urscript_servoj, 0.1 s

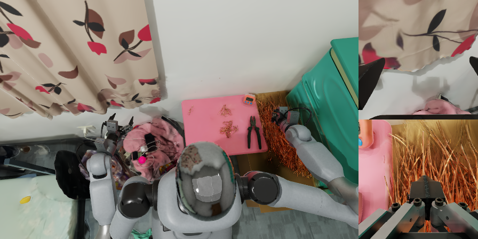R joints -138 18 81 110 83 -20 10, 429 -523 56, 70 -6 -71, -8 -100 0, 1. L joints 98 -62 -69 -135 -39 34 23, 413 326 212, 92 -27 -29, -27 -96 4, 98. Camera -35 52 1177, 38 -1 -92, -7 -100 -2
servoj([-2.4113, 0.3086, 1.4091, 1.9129, 1.4535, -0.3542, 0.1704]) # right
rq_move(252) # right
servoj([1.7090, -1.0902, -1.2127, -2.3624, -0.6854, 0.5988, 0.3971]) # left
rq_move(0) # left

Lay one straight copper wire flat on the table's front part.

servoj([-2.4068, 0.3065, 1.4154, 1.9152, 1.4497, -0.3496, 0.1671]) # right
rq_move(255) # right
